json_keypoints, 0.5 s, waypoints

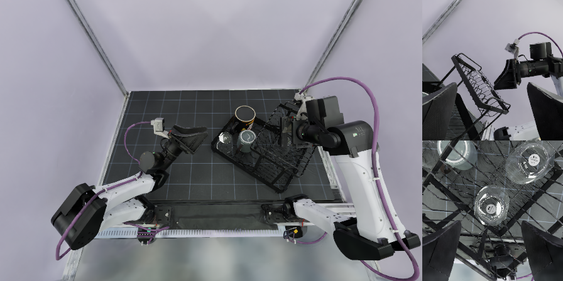R 208 -261 295, 60 6 -80, 7 -100 -3, 76. L 228 50 334, 56 -67 48, -71 -9 70, 89. Camera -111 15 856, 50 1 -87, -1 -100 -2
{"right": {"points": [136.8, -268.5, 391.0, 205.0, -213.0, 296.3, 212.0, -308.5, 293.9]}, "left": {"points": [161.2, 131.1, 276.3, 189.6, 45.4, 372.2, 266.9, 55.2, 296.5]}}

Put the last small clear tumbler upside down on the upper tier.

{"right": {"points": [119.5, -276.3, 431.3, 196.3, -212.1, 345.4, 202.9, -321.4, 339.5]}, "left": {"points": [161.2, 131.1, 276.3, 189.5, 45.3, 372.4, 267.1, 55.2, 296.3]}}
